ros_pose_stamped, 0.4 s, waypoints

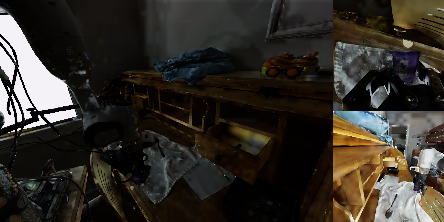R 379 67 26, 4 3 -100, -56 83 0, 40. Camera 357 -394 490, 32 88 -35, 93 -36 -6
pose: {position: {x: 0.3789, y: 0.0668, z: 0.0257}, orientation: {x: -0.295, y: 0.955, z: 0.008, w: 0.024}}
gripper: {position: 0.0402}

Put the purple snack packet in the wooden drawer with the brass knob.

pose: {position: {x: 0.3774, y: 0.0630, z: 0.0637}, orientation: {x: -0.291, y: 0.956, z: 0.008, w: 0.026}}
